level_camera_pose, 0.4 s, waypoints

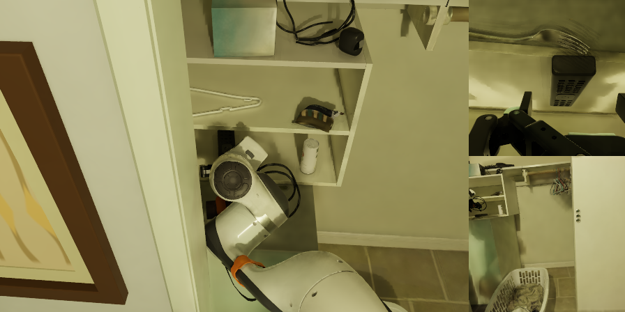R -23 762 761, -4 65 75, -100 -1 -5, 88. Camera 1643, -1 69 73, 100 1 0
R494690440496565575400499495088

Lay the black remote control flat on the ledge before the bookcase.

R493690443495565575400500493088
